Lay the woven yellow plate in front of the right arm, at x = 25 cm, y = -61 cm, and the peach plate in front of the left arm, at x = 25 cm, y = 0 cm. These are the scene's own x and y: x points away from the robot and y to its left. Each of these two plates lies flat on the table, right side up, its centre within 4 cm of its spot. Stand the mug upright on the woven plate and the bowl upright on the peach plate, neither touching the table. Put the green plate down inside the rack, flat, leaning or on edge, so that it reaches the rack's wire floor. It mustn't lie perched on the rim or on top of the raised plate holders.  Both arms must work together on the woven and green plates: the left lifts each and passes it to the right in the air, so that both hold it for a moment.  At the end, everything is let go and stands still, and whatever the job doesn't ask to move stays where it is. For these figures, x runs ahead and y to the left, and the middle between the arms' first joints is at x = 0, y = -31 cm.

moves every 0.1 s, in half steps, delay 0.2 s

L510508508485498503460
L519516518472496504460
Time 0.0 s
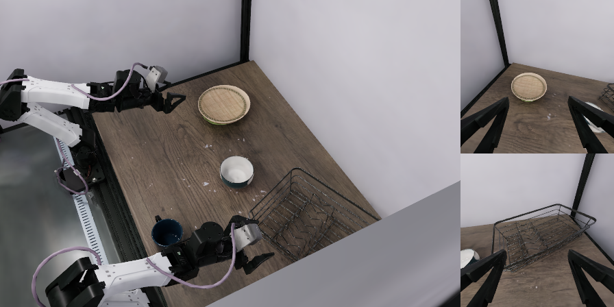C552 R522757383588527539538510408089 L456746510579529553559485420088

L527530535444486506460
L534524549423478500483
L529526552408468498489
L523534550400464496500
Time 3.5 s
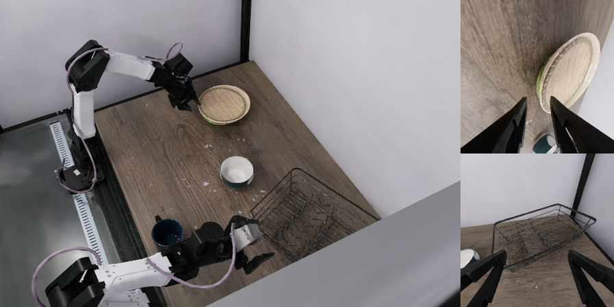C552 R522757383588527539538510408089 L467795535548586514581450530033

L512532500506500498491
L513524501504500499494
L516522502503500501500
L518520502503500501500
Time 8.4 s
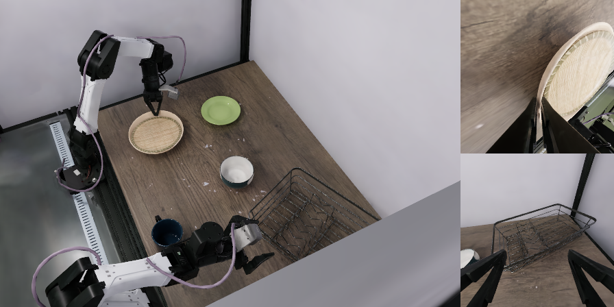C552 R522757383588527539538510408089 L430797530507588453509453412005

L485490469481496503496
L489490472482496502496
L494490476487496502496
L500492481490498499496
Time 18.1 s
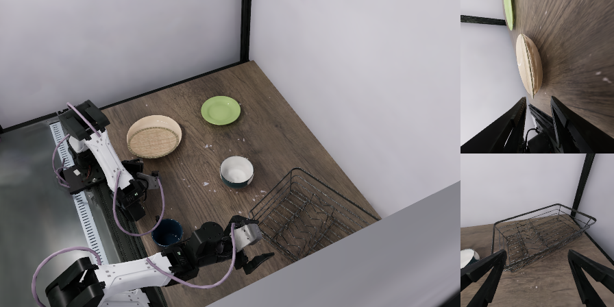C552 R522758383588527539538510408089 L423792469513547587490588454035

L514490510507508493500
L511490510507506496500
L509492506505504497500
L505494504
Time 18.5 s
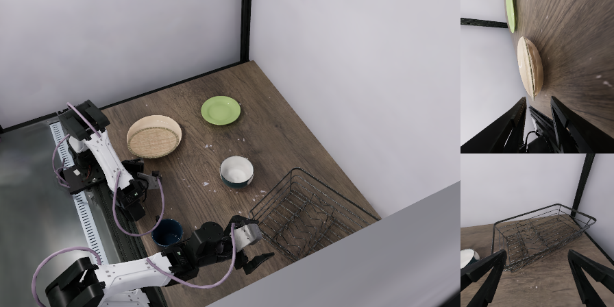C552 R522758383588527539538510408089 L424792469516545588490589456035

L502496503
hold
hold
hold
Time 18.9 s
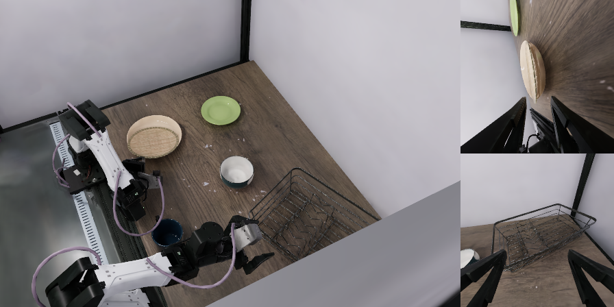C552 R522758383588527539538510408089 L426791470518544588491590457035

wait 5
L498508516497500499500
L501516531
L500528548
L510534548495502496500
L517532537493506493500
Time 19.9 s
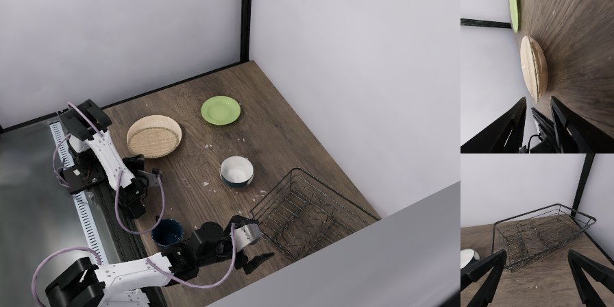C552 R522758383588527539538510408089 L423793475514542590490591460035

L523528524492508491500
L525518505492508491500
L526510495492508491500
L524504489492508491500
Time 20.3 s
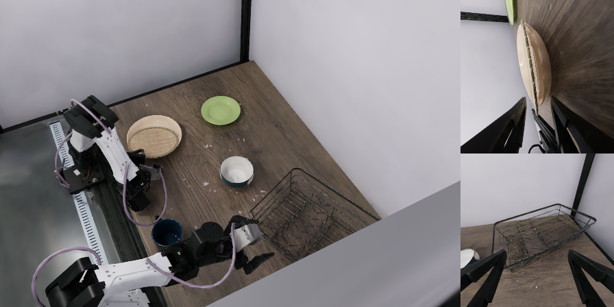C552 R522758383588527539538510408089 L423797482513541590489591460035

L520502490493506493500
L518502491493506493500
L516500492495506492500
L517492489496504493465
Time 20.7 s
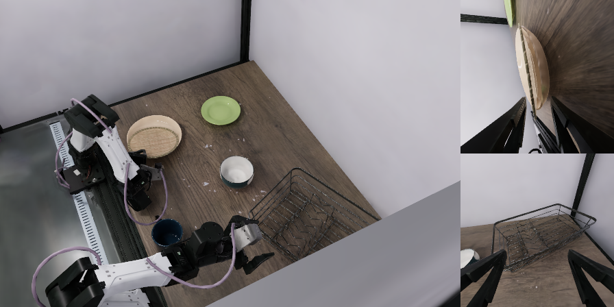C552 R522758383588527539538510408089 L424797482514542589489590459035

L513484491498502497465
L511484491499502498480
L513486487496500498500
L513484487
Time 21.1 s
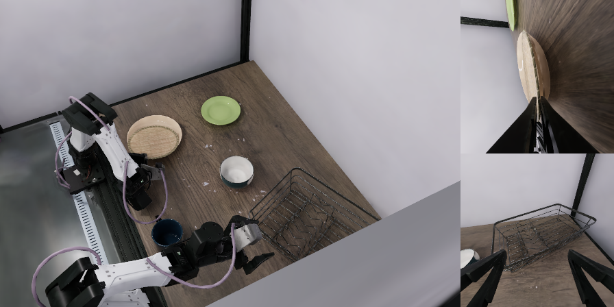C552 R522758383588527539538510408089 L425796481517543588491590458005

L511484488
L508472490
L507460493
L505414490498506501497
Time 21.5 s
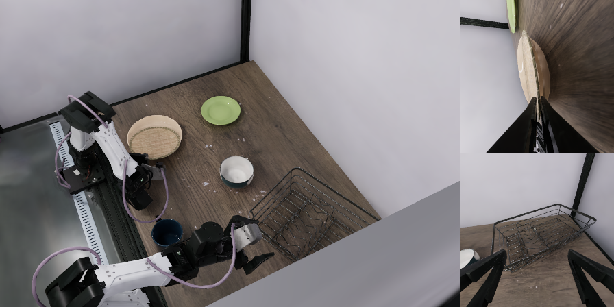C552 R522758383588527539538510408089 L427795480518545588493589456005

L504374488497510502497
L505348485486536500497
L505342482477558498497
L501342483479582490497
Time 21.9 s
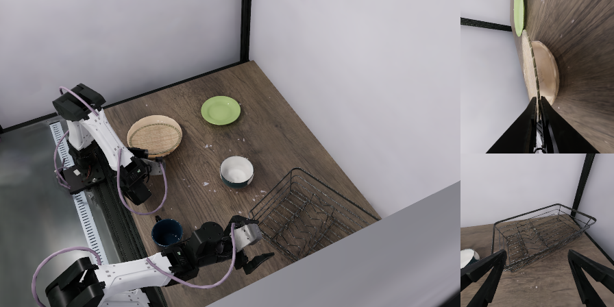C552 R522758383588527539538510408089 L428782479523550584496586450005

L503342483484594479497
L512362475489592472497
L530376461485586462497
R494496520512494507467 L565384431487582458497
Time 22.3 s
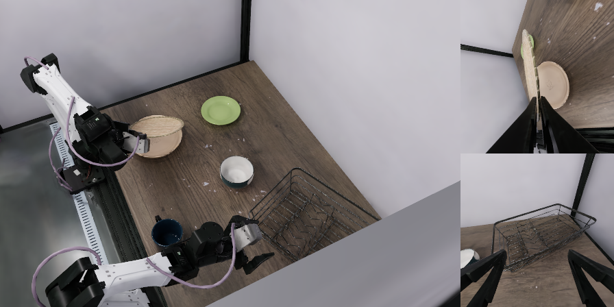C552 R522758383588527539538510408089 L427757477559559555487574435005

R488494544524488515467 L592384404487582454497
R472484574546480530478 L630414381501586468497
R459474598565472541500 L657444367513590480497
R445460613577470552500 L680452370520592475497
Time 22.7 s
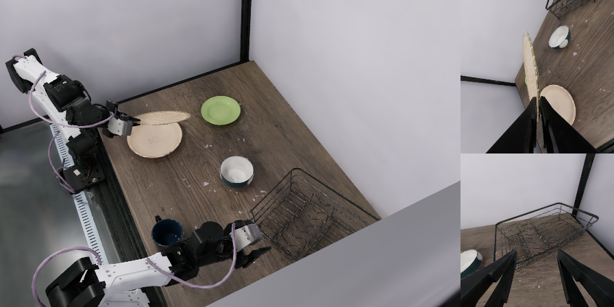C552 R521759386585529543539518410057 L433742472584548526478573435005

R434456615584470562500 L696452372519596466497
R423460612581468573500 L696442398523598451497
R417460607579468580500 L693426422526602438497
R410460600572468589500 L667438456534604432497
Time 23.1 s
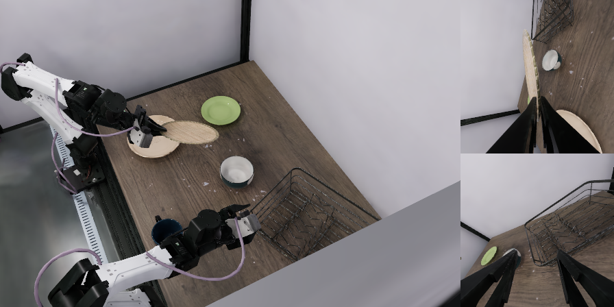C552 R512754402570528565542558430057 L458747462586550504457578456005

R405458596566468593500 L646456479542606429497
R406458583557468592500 L602462495544596433497
R408460572548470588500 L566464502544586436497
R431470559535478572500 L532464491533572445497
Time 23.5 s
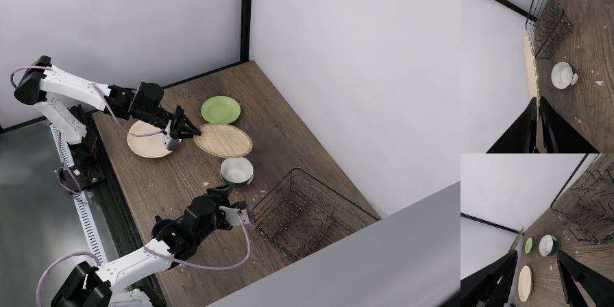C552 R501750415551527582525586456057 L479751466589541482456587480005

R452476555526484557500 L518468484525562455497
R482484553517492537500 L509470470516548466497
R501488552511496521500 L506472465509536473497
R506482539508498509500 L507466467504526476497
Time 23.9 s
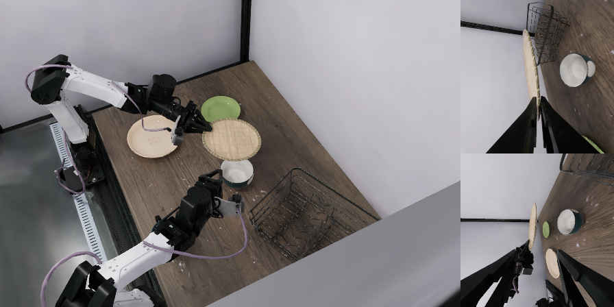C552 R491748424532528590495596472057 L484754472587533464466594506005

R506472527510498501500 L507464471500522478497
R504462514512500497500 L507468474499518479497
R504462509511500495500 L508470476498516482497
R504466509509500496500 L507472478498514482497
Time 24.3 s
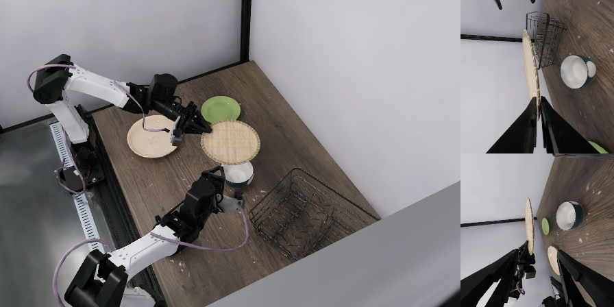C552 R491750428530530591489596472057 L484753470586531460470595509005

R501468509507498496500 L506476484498510487497
R501472509507498496500 L504478488500508488497
R502480506505498497500 L502484492500504493497
R499494503 L502490496
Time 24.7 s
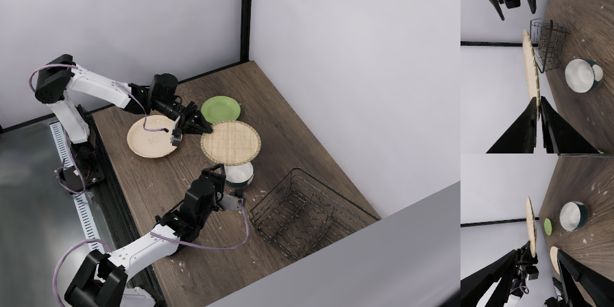C552 R492747429531526591490596475057 L485750468585526455476596510005

hold
hold
R498504501
hold
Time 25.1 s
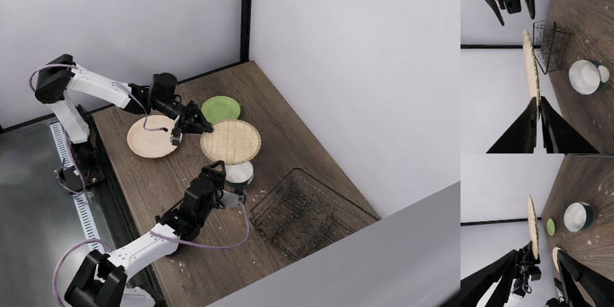C552 R492745429531525592491597477057 L485749468585524454478597510005

hold
hold
hold
hold
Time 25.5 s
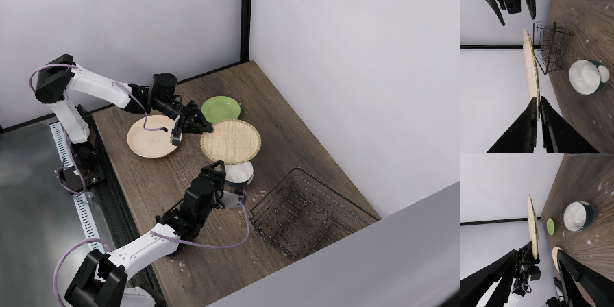C552 R492746429530525592491597476057 L485749468585524454478597510005

R501504516498500497500
R502510532495500492500
R505512547495502492500
R508510549496504491500
R518504538501506490500
R522498531501508490500 L501496502
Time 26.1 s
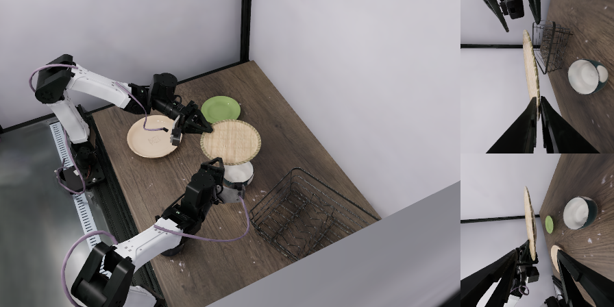C552 R490749436527528592491596473057 L485750468586525455477597510005

R521492517502508492500 L500496500
R515488509502506492500 L502496499
R510488501502506492500 L502496499
R511492498502506492500 L500496500
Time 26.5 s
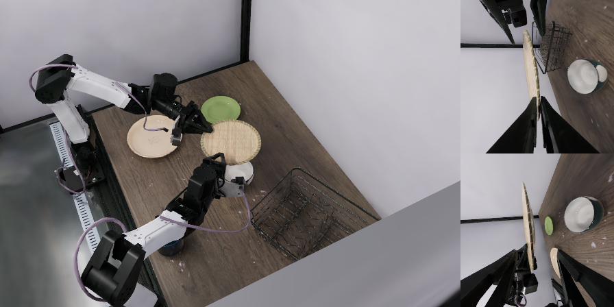C552 R492750440528528592492596473057 L485750468586525455476597510005

R509494496500506493460 L500496500
R508496497500504493460 L500496500
R506498498499504496460 L502496499
R503498498499502496482 L500496500
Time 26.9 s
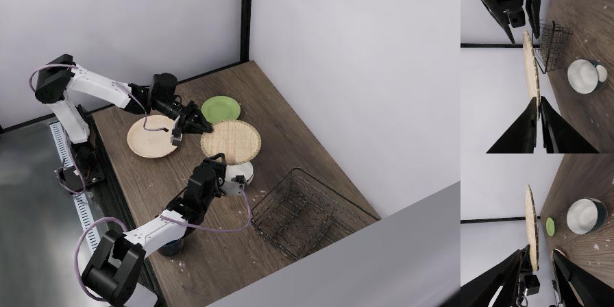C552 R493749440530526592493596474018 L485750468586525455476597510005

R502500499499502498490 L500496500
hold
hold
hold
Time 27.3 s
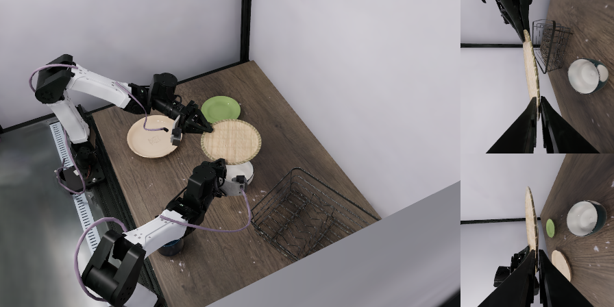C552 R493749440531526592494597475004 L485750468586525455477597510005

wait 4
L500498500500500500540
L500498500500500500540
L499498498500500500533
R499496498
R498492501 L497504499
R498492501 L498504501
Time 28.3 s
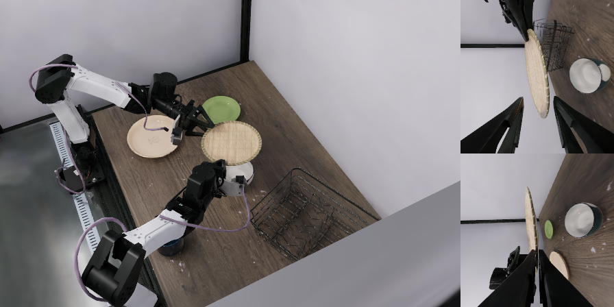C552 R493750440532528590495596472004 L485749468586524455478597510045

R498492501 L497504499
R498494501 L497504499
R497494502 L473490510
R497494502 L449476521500500500500
R497494502 L432476528
R498494501 L425492535499500506500
R511496469492502498497 L473518527499498524495
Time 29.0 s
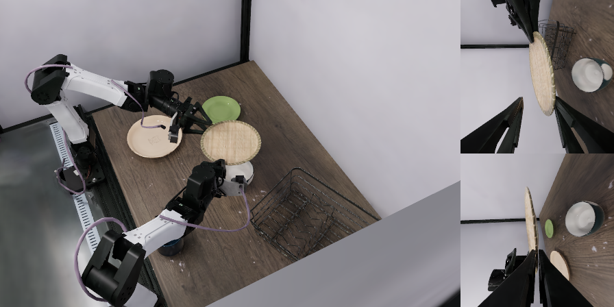C552 R492748440530525592495597475004 L481743470587522456481598511045

R521488441486504497497 L521542517500494543495
R533482393475510495497 L566578502502488573500
R540478357467512493497 L587596498507482591500
R522490335459512496497 L569620486519480607500
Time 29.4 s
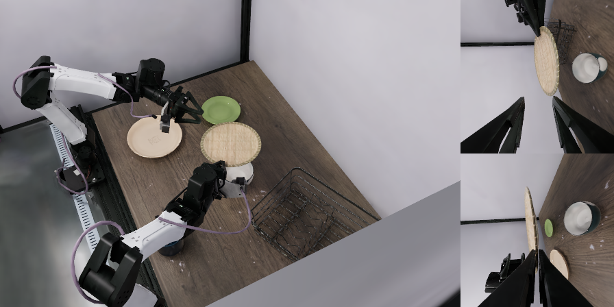C552 R495747434533530590493595471004 L482739474586529459473596511041

R500508328453508502497 L542642484529478617500
R462530329450504511497 L497652485541480621500
R435544330450500518497 L462652486549484623500
R403550341453500523497 L429636494552490612500
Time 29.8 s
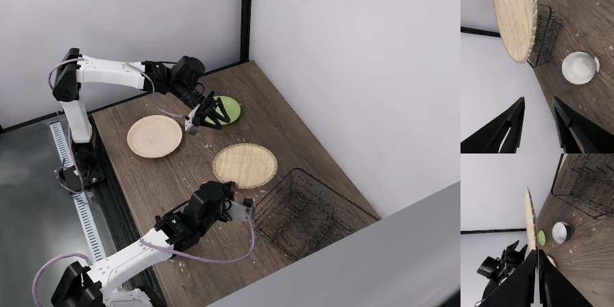C552 R500741408545540580493591459004 L498748469570564468437576516041

R380550349458498527497 L413618502552496602500
R371568372464494533497 L413622514541498585500
R374582387467494538497 L427626519531500570500
R425614411477490541497 L445624519521500553500
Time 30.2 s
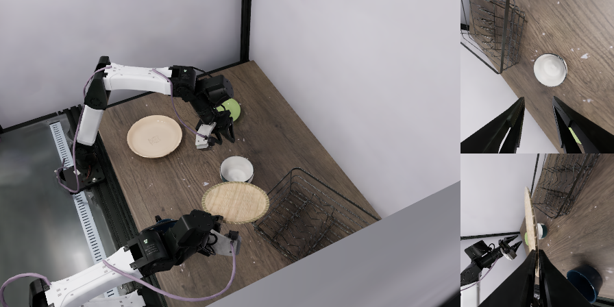C552 R489742383548555569485582445004 L496761465538592486412540527041

R471634430485484543497 L463608512513500539500
R518646436505482530497 L473576510508500526500
R539652439522480519497 L473556506506502520500
R528628448531480504497 L474546505505502518500
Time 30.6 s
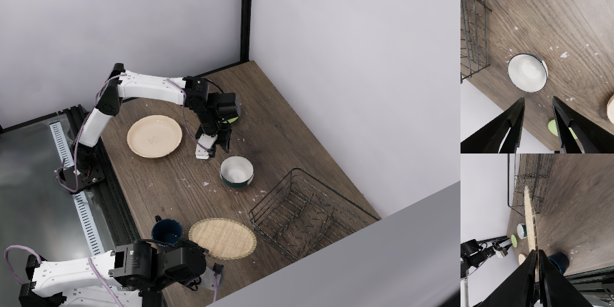C552 R486757366543569558469572438004 L492773467523597493407524528041

R520594465533482488497 L474544505505502518500
R509564492525480479497 L476542504504502517500
R502548511520484480497 L476542504504502517500
R496528519517486486497 L476540504504502517500
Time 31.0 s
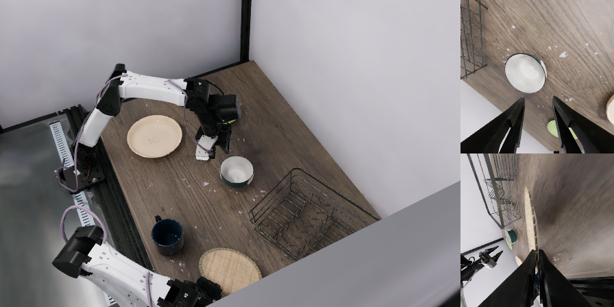C552 R491778355537567565463575445004 L492773467522597494407523528041

R491512523517492494497 L482532502502500513500
R488502522518494498497 L487516502501500509500
R484500523518496502497 L490502499
R480500525520498506497 L494496499
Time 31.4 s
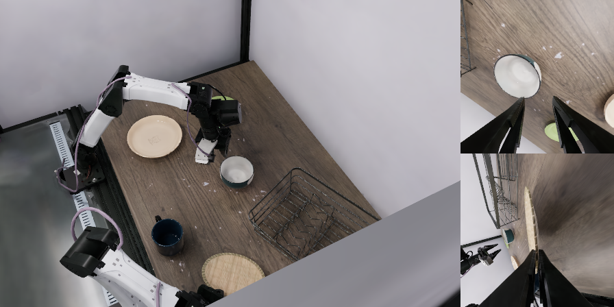C552 R493781355539564566472576442004 L490779467516599495406517529041

R479502526520498509497 L497496499
R479502523520498509497 L499496498
R485498517514500507497 L502496499
R489496512510500505497 L502494499
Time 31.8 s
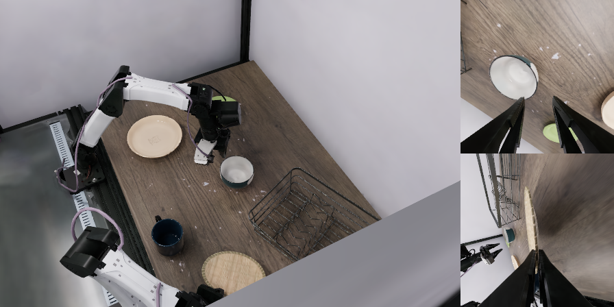C552 R492781356538562569473579445004 L489779467515599495406516529041

R493496507 L502496499
R495498503 L502496499
L502496499
L502496499
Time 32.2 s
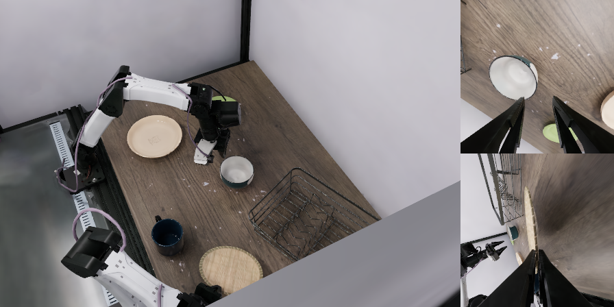C552 R491781358537559572471581449004 L489779467515599495406516529041

L502496499
L503496501
L503496501
L502496499
L502496499
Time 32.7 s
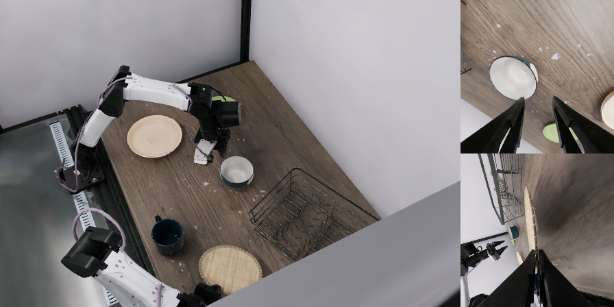C552 R491781358537559572471581449004 L489779467515599495406516529041

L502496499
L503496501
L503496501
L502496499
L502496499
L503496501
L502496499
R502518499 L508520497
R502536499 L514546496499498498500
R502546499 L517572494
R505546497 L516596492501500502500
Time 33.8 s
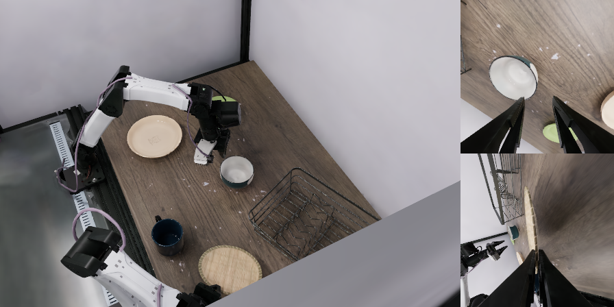C552 R490782358537559572470581449004 L490780467516599495406516529041

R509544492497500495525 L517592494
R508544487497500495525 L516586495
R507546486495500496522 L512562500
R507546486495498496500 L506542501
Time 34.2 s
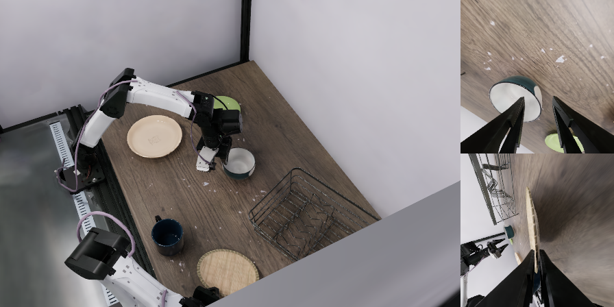C552 R489789358536559572469581450026 L491789466516599495406517530041

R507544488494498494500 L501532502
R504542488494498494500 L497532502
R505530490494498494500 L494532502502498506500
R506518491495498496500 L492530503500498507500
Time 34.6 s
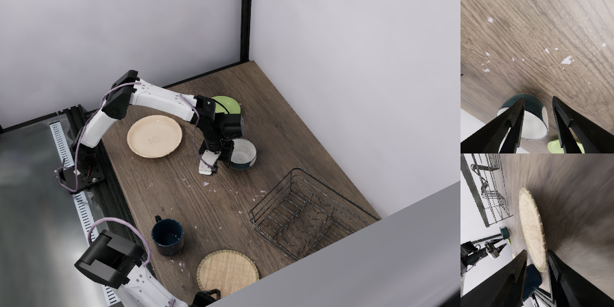C552 R489796357536559572469581450028 L493791466518598494406519530041

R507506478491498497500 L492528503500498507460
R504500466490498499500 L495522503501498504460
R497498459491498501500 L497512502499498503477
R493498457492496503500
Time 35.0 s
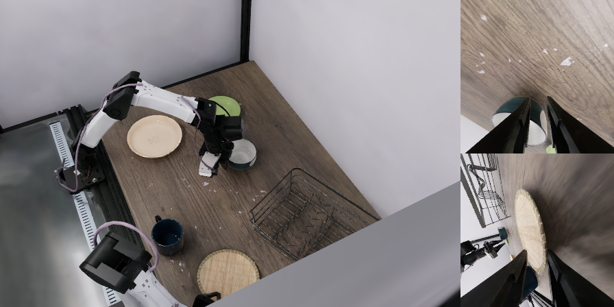C552 R489797356538559571471581449028 L492794466515599495406516529000

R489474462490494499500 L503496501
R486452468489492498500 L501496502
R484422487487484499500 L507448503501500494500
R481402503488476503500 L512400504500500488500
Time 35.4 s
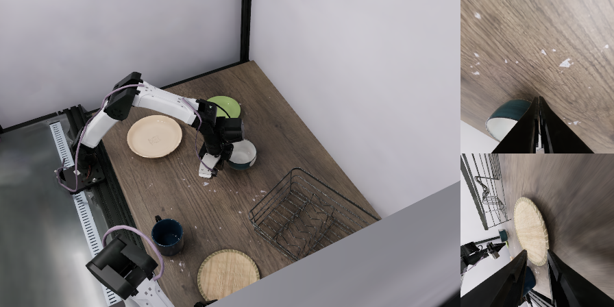C552 R489794350541559570472581448028 L492795466515599495406516529000

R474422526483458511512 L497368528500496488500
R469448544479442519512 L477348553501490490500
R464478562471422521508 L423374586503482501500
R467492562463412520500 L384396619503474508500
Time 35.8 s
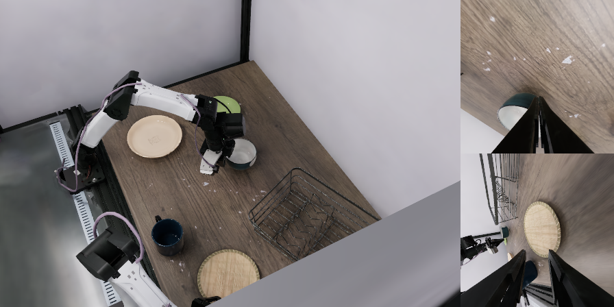C552 R490781350534563570484577439039 L493786467517598495406518528000

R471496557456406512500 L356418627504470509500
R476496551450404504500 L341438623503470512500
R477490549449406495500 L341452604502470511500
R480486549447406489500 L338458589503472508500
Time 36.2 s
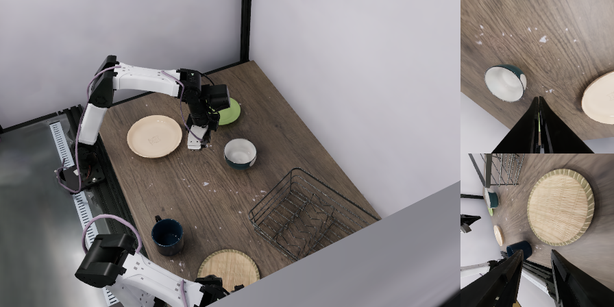C552 R486779363497574567515566427039 L475774485514599498402514512000

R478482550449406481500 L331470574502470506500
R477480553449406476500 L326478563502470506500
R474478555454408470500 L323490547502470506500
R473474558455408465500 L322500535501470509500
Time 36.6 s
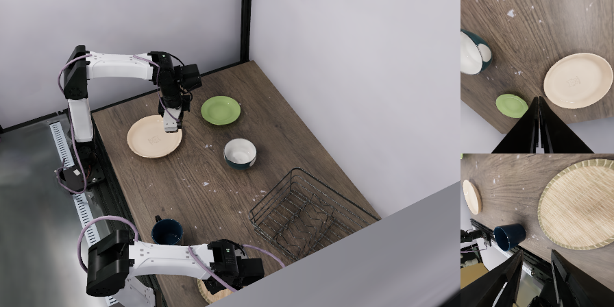C552 R483775375477587544558549434039 L451771498510600500401510494000

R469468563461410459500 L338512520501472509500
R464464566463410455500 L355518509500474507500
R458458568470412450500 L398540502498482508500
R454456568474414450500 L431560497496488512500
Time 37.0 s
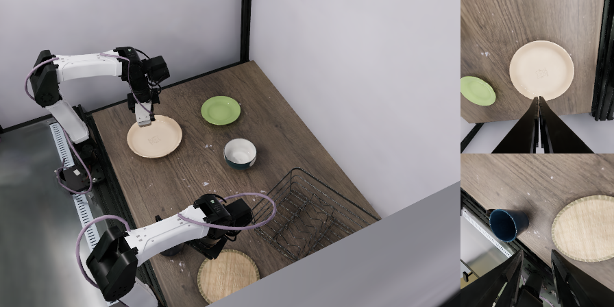C552 R475770388477595519590528467039 L426772503507600502403507475000

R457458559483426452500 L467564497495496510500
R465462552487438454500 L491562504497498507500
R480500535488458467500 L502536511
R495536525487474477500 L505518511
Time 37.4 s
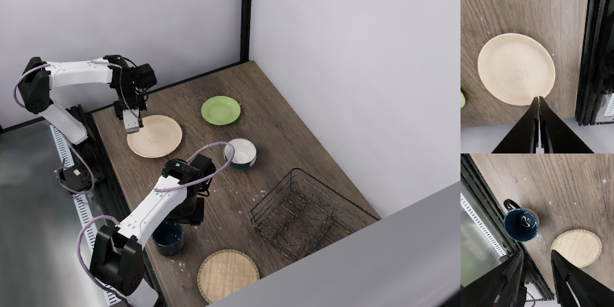C552 R464764400490599507599509510039 L417781501500600499405500470000

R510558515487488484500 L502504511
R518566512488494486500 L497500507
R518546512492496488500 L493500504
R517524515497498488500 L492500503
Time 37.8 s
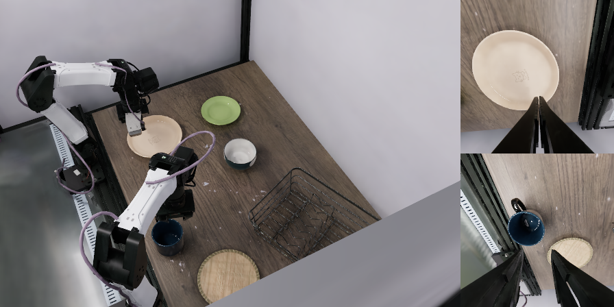C552 R461770402493600500598507519039 L419784502502600500405501470000

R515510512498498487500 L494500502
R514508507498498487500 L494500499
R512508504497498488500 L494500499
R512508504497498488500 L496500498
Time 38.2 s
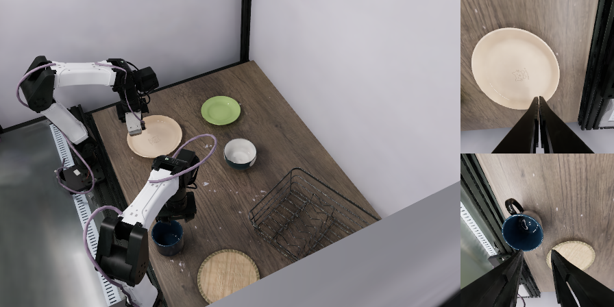C552 R462772403494600500598506519039 L418784503501600500405501469000

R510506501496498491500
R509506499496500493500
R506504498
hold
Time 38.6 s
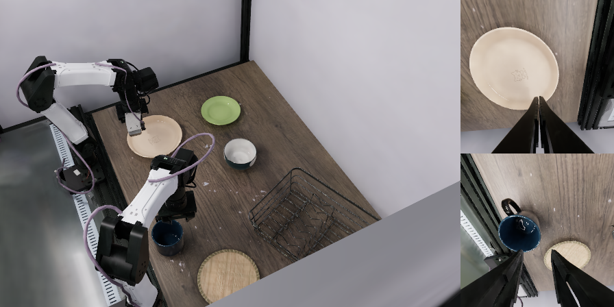C552 R463772404498600500598502521039 L418784503501600500405501469000

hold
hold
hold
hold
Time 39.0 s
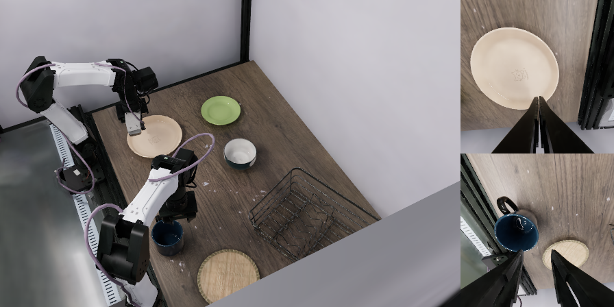C552 R463773404499600498598501521039 L418784503501600500405501469000

L506468501502502499500
L513438501
L545418504503506493540
L578410506503510491540
L617428500501514490531
L645446491497518492500
